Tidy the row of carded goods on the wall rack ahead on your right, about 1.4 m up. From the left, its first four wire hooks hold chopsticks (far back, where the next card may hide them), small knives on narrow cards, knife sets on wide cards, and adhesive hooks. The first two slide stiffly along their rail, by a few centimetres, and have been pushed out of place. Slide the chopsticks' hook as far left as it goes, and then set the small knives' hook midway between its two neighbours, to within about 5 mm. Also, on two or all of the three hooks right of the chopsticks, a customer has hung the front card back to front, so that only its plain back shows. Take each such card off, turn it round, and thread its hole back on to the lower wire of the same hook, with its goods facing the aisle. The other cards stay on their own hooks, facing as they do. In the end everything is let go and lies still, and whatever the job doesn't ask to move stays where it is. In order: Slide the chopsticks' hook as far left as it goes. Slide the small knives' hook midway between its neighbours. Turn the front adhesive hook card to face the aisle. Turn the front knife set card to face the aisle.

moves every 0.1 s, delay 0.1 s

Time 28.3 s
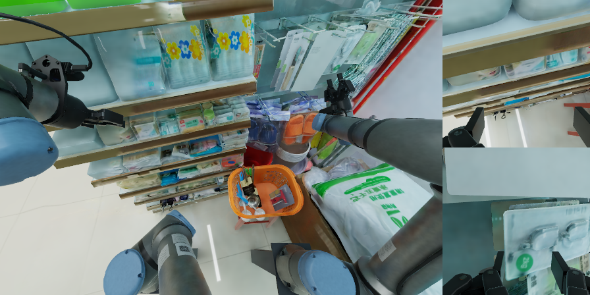C556 R636603415480448583513415449050 L415586326499588548600501501088

R500498500
R500498500
R500498500
R500498500
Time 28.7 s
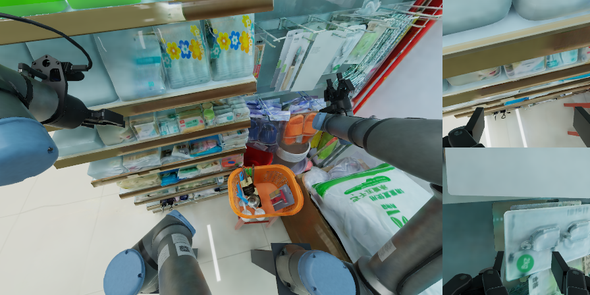C556 R636603415480448583513415449050 L415586326499588548600501501088

hold
hold
hold
R501499495
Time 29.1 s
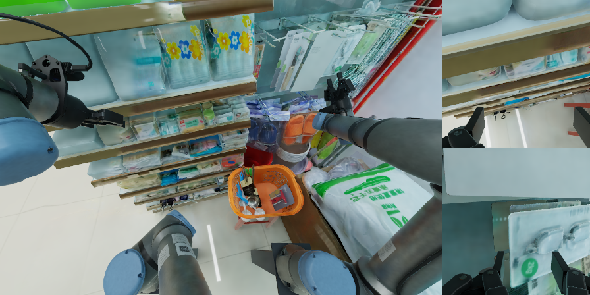C556 R636602415480447583513415449050 L415586326499588548600501501088

R502500490
R503501477
R504502467
R490500459502500500510
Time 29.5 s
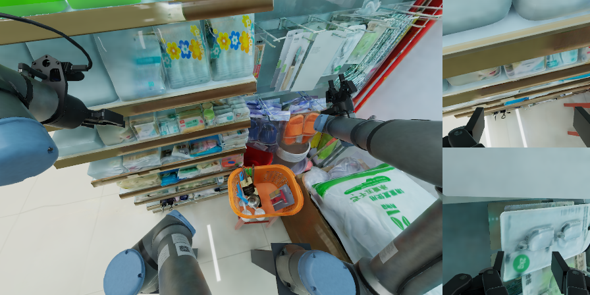C556 R636602408480447582513415449050 L415586326499588548600501501088

R476498458503500501510
R452499467507500502510
R440501476509500502500
R441515495509500502500
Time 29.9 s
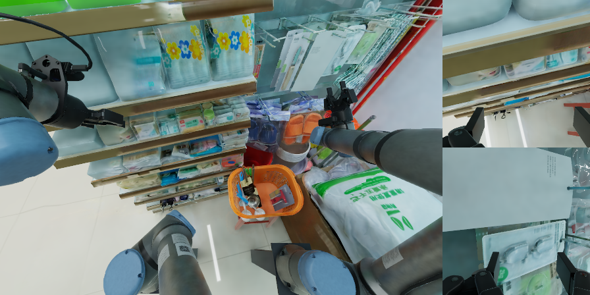C556 R622602396480440578514420442060 L415586326499588548600501501088

R452527506506500502500
R471539519
R483542523
R495533521
